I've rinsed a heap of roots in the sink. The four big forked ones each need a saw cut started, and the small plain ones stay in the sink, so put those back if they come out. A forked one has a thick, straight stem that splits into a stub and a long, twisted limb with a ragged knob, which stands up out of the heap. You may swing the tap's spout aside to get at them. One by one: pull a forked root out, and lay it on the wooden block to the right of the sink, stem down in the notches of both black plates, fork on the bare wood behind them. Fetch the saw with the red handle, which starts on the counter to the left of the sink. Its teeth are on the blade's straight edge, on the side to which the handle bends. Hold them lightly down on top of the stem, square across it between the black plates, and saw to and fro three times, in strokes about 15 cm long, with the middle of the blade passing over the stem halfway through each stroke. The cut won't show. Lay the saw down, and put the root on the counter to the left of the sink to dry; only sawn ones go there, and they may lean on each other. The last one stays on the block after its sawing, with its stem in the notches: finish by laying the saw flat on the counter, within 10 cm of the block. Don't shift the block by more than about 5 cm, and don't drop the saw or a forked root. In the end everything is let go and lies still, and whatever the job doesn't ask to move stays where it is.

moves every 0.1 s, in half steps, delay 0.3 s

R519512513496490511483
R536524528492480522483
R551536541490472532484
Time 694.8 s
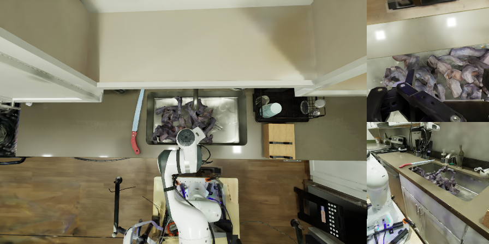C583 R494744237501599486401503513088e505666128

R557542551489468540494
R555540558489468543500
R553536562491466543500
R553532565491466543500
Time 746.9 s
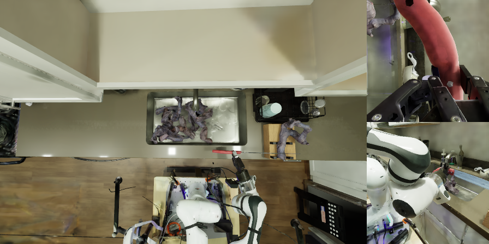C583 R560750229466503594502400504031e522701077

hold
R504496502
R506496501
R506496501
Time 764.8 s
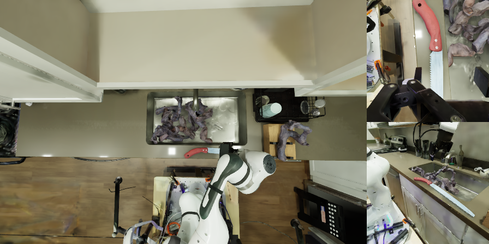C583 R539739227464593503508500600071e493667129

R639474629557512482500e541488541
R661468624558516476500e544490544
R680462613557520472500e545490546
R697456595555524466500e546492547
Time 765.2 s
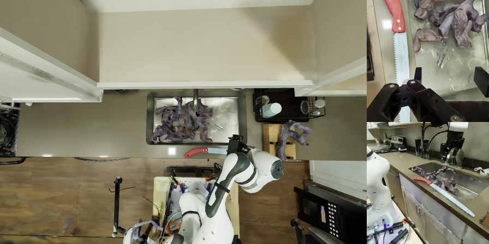C583 R553737242472592526513477596071e496666132

R710452574549528462500e548494546
R717452550544532459500e548496546
R716452527540534457500e547498544
R710454504534536457500e544498544
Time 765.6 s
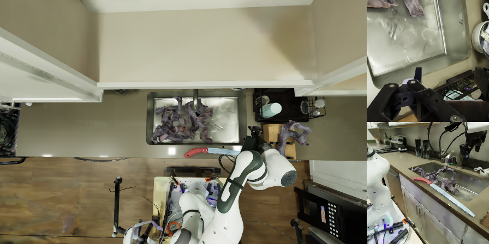C583 R579731258490584553519449584071e502665137

R699458484527536457500e541500541
R681464468521534459500e539502538
R659468461514532463500e535502533
R634474458510528468500e530502530
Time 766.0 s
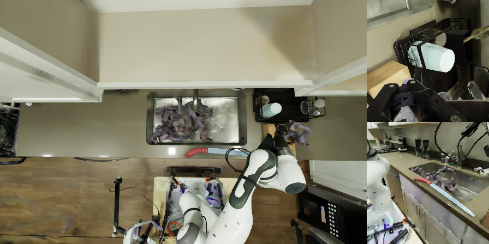C583 R610724261518571568521430568071e508664142

R605480464507522474500e525502524
R572486472505516481500e518502519
R547492482501510486500e512502511
R530494489502506490500
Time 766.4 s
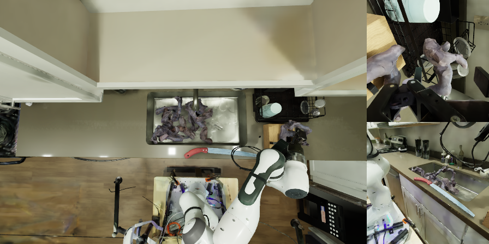C583 R632719256540561568519422559071e513664146

R519496492501502492500
R515496493501502492500
R512498496499502493500
R512498496501502494500
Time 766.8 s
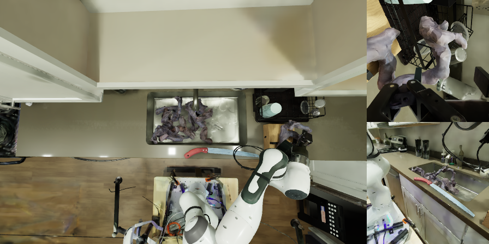C583 R638718254546559567519420557071e514665148

R509500498
R506502498
hold
hold
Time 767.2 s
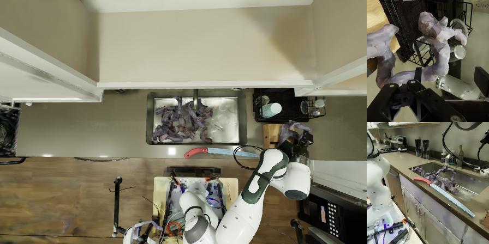C583 R639718253547558566518420557071e515665148

hold
hold
hold
R512516521
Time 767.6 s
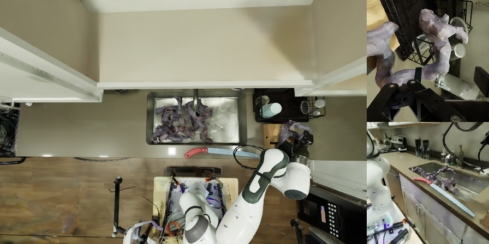C583 R639718253548557566517420557071e515665149

R527532543500498500500
R535540552
R545548559
R552550561
R547540554
R544532547
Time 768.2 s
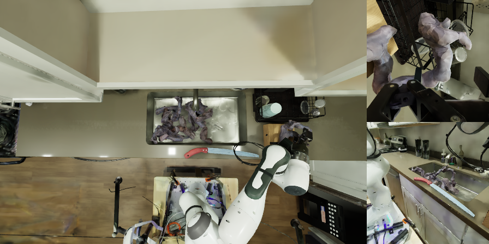C583 R641722258547557567517420557071e518665152

R531516532
R520504518
R512496508500500497460
R507494502502500499460
